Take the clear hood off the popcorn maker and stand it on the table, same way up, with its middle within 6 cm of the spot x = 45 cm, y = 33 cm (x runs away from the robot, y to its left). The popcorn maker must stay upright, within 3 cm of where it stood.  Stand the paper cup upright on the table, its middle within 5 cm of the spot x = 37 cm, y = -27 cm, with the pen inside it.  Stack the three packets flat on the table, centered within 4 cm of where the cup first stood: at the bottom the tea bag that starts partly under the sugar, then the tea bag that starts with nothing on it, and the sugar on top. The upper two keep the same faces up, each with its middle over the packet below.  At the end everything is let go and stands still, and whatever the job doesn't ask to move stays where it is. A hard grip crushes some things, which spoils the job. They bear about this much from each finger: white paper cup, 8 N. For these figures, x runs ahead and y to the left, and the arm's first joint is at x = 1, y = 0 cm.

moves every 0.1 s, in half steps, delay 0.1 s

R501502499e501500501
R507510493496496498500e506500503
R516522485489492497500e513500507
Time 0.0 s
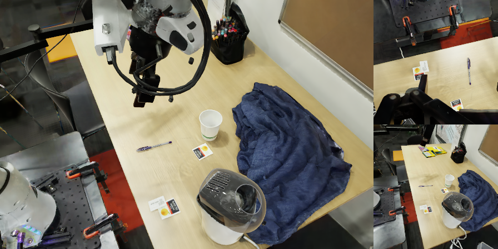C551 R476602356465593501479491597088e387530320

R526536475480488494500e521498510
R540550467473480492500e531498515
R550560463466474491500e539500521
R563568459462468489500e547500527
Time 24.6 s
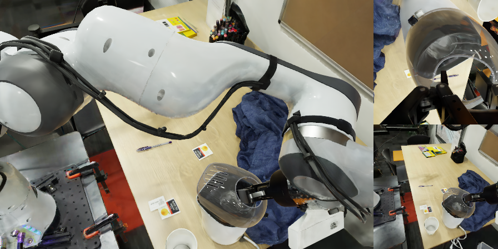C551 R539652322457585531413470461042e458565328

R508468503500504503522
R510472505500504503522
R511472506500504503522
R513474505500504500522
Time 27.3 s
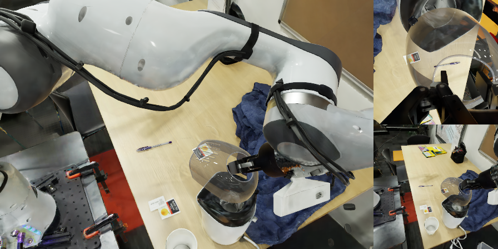C551 R533646337457584533412469464042e450556333

R422506577494504497522
R422508574493504496522
R422516571493504496522
R422520569490504495522
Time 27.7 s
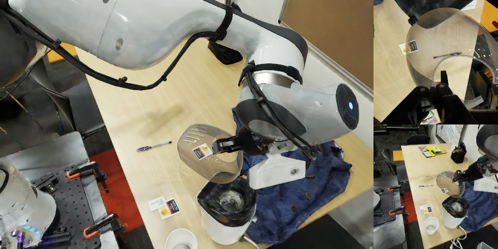C551 R524647352458584534411470466042e441548336

R422526569490504495522
R423528567490504495522
R425532563492504494522
R426536562492504494522
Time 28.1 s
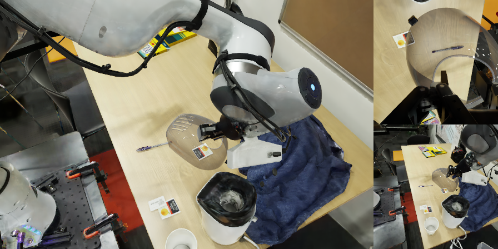C551 R517650363459585533410469468042e435544338

R428538560493504496522
R429540562494504494522
R432542562494504494522
R433544563497504494522
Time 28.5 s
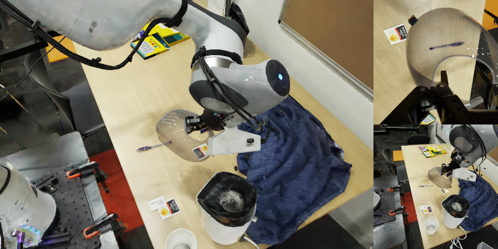C551 R508656373460586531410469470042e431541339

R433544563497506494522
R433544563497506494522
R435544562497506494522
R435544562496506493522
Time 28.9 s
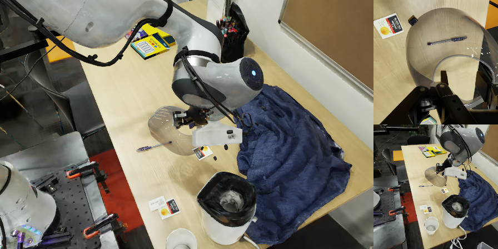C551 R500664383461587531409469471042e428540341

R436544561494506494522
R436542561494506494522
R436542561497504494522
R439544561497504494522
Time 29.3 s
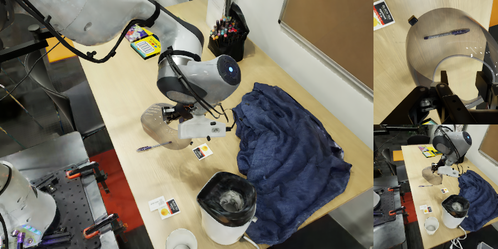C551 R492671393462587531408470473042e426540344

R440546559497504494522
R442548558494506494522
R445552558494506494522
R445556558494504494522
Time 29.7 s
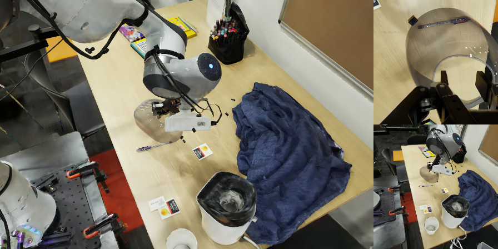C551 R484676404464588532408471475042e425540347

R446558559494504494522
R448560558494504494522
R448560558494504494522
R448560558494504494522
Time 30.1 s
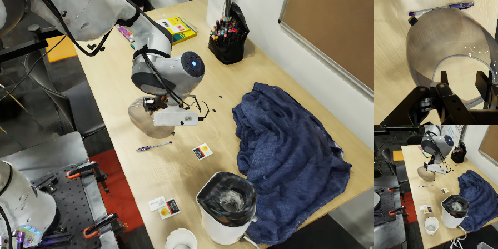C551 R476683414465588532407471477042e425542352

R448560558493504496522
R449560557493504496522
R452558557494504494522
R455558560494504494522
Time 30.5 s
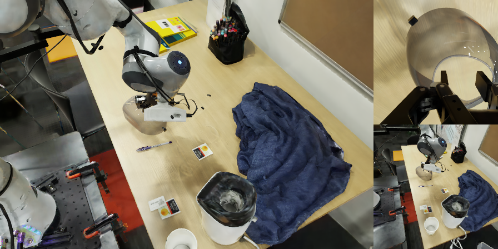C551 R468691423466589531407471479042e425545358

R459556558494502494522
R462556558496500496522
R479542542497500494522
R483540538497500494522
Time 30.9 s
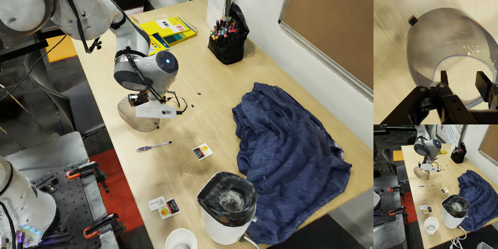C551 R460698432466589531406472480042e426548363

R486536535497502494522
R484534535499502496522
R488530528499500496522
R489530524497500494522
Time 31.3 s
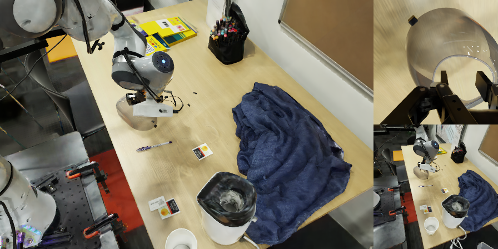C551 R457701437467589531406472480042e427551367

R492530518497500494522
R494528517497500494522
R493528515496500496522
R495524513497500494522
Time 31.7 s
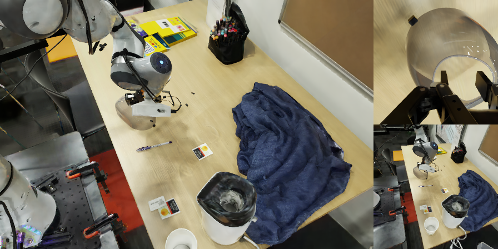C551 R456704439467589531406472480042e428553369

R498524510497500494522
R501526507497500494522
R500528506499500496522
R501524504499500496522
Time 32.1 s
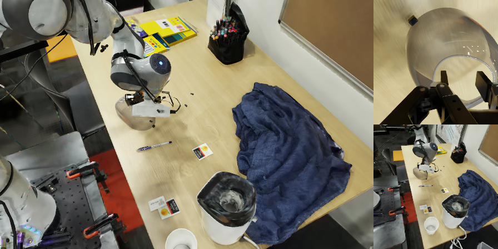C551 R455706440467589531406471481042e429555370

R501520504499498496522
R501518501497498494496
R500518500497498494500
R500518500497498494500
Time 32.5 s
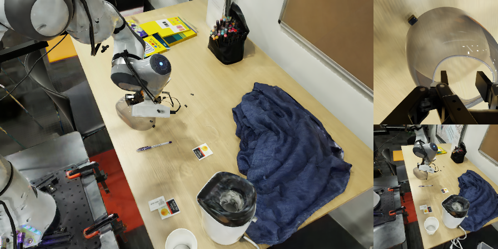C551 R455707441467589531406471481042e429555371

R500518500497498494490
R501518499
R500512500499498496504
R500504500500498497509
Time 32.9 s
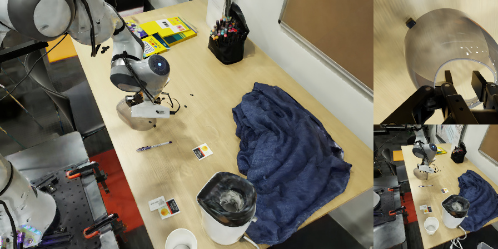C551 R455709441468590530406473481032e429556371

R500498500500498500508
R501494499
R501494499
R502496496
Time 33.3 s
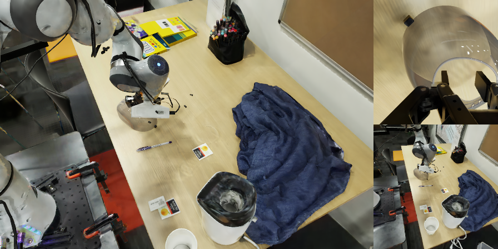C551 R455709441469590530405473481040e429557372

R502496496
R500496494
R499496496
R499496496
R499496496500498500479
R497496497500498500479
R497496497500500500481
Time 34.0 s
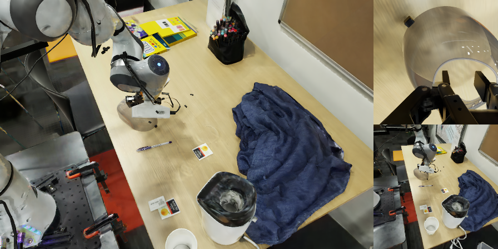C551 R456709441469590530405474481033e429557372

R497496497501500501491
R497496497
R497496497
R497496497
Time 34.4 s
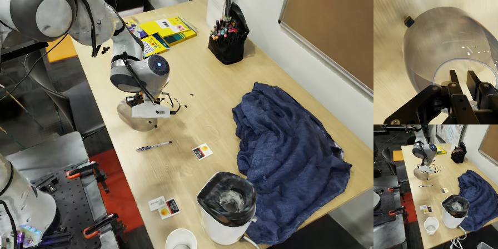C551 R455709441469590530406474480019e429557372

R497496500
R497496500
R496498498
R496498498
R496500498
hold
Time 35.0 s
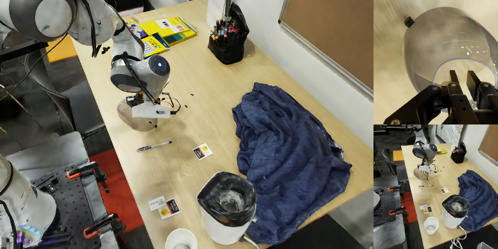C551 R455709440468590530406473480019e429557372

hold
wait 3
R509478495
R516456488
R529436478
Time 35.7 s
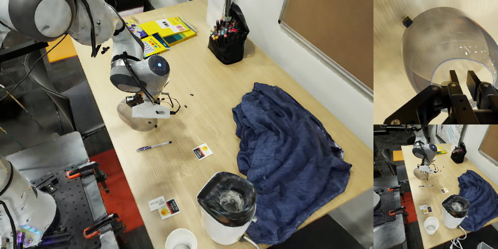C551 R455708440468590530406473480019e429556371

R538422467
R553432458492510500500
R565448452486522500500
R571470452483530500500
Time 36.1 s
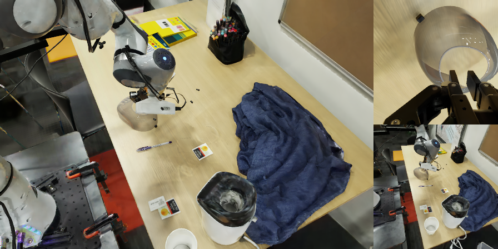C551 R462698437470590532405475482019e427551366

R571486455482534501500
R567498445479538501540
R564504437479542501540
R556508425477542499540
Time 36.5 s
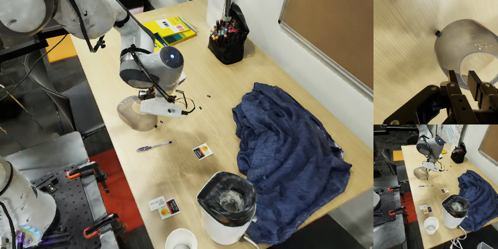C551 R474695429476592531404474504030e427548362

R548510416479540498540
R538512409480536497534
R531512405482534495525
R525514402483534494516
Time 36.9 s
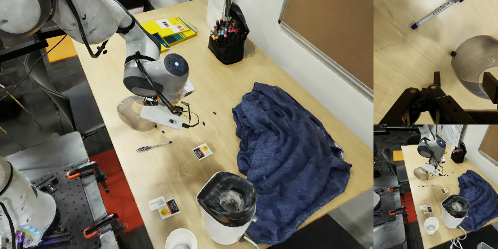C551 R479697419480594528406473521063e427547360

R522512402483534494507
R518512403483534494500
R517510404483536494500
R517510407483536494500
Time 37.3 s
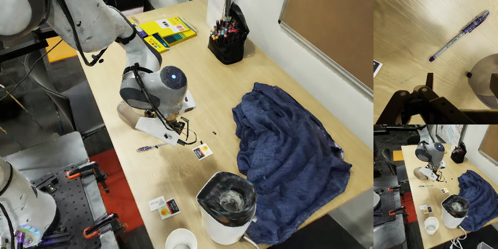C551 R482699404485596524410476537074e427546357

R517510407483536494500
R519510407483538494500
R519510407483538494500
R522510407483538494500
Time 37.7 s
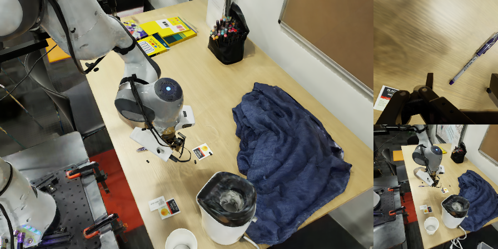C551 R483702390489598519418480554074e427545355

R522510407485536493500
R522508407485536493500
R522508407485536493500
R522508407485538493500
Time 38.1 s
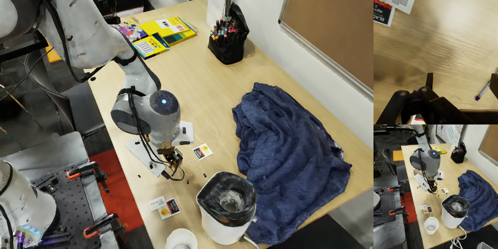C551 R484704375493599514428485568074e428544353

R524508409486538494500
R524510409486536494500
R526512409485536493500
R529520409483538494500
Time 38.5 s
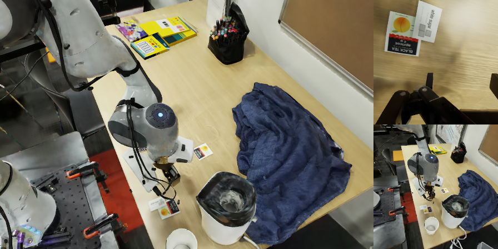C551 R485706361496599509441490580074e429544352

R532530412482540492500
R536546425483530494500
R537556437486522494500
R538558453490514495500
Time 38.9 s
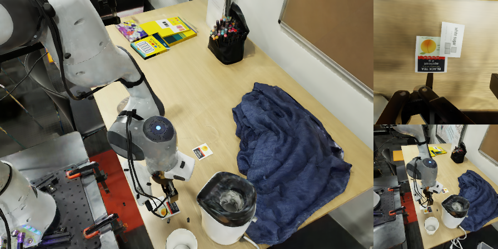C551 R486708349498600504455495589074e432546350

R543558470493508496500
R544554483493502496500
R544548488494500494500
R541544494494500494500
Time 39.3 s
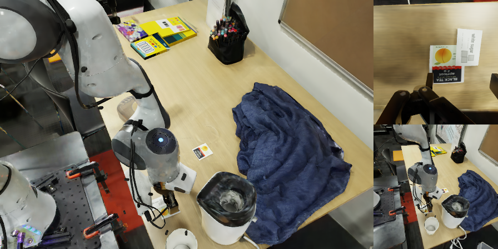C551 R488714344498600502459497591074e438550350

R537538495494500494500
R534534495496500496500
R533534497496498496500
R530534497496498496500
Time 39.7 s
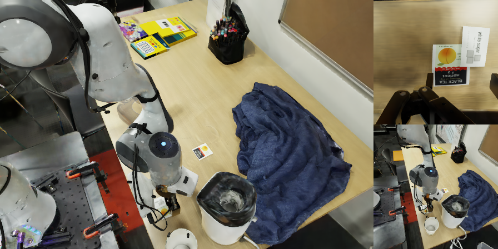C551 R489718344498600502460497592074e442553351

R530532497494498494500
R528528495494500494500
R527524496494500494500
R528520498496500496500
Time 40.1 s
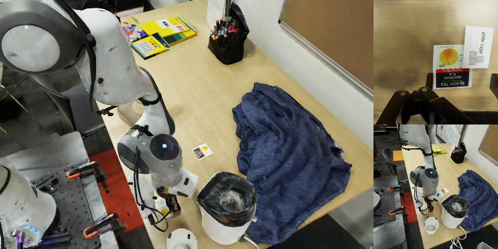C551 R489720343498600502460498591074e444555351

R528516498497498494500
R528516498497498494500
R527516496496498496500
R521514496
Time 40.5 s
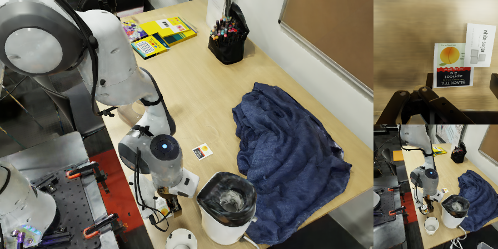C551 R490720343499600502459498591074e445556351

R514512498
R509508497
R504502499
R500498500
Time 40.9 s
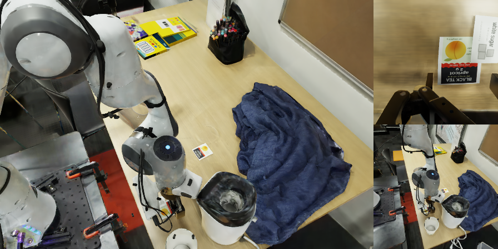C551 R493723343499600500459500591074e446558351

R499496501
R497494500
R497494500
R497496500
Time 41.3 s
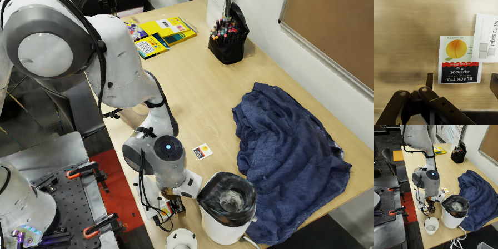C551 R493723343500600500459500591074e447558352

R494496500
R494496500
R494496500
R494496500
R497506497
R499514496500498500500
R500518497
R500522497
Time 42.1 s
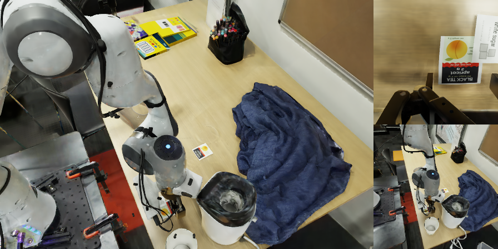C551 R493723343500600499458500591074e447558352

R500524497
R503526497
R504526499
R508526500
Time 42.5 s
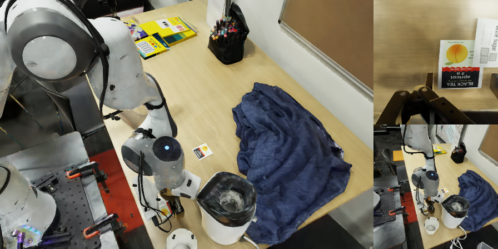C551 R492724343499600499459501591074e448559352

R510526502
R513528502
R513524502
R511522500
